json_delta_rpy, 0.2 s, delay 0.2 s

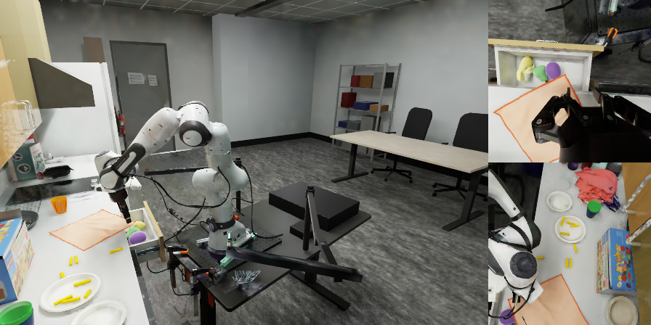R 347 -291 60, -18 0 -98, 14 99 -3, 58. Camera 701 971 716, -63 -72 -30, -75 66 0

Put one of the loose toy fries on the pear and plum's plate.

{"arm": {"position": {"x": 15.2, "y": 23.4, "z": -0.4}, "rotation": {"roll": 0.4, "pitch": -1.5, "yaw": 0.5}}}
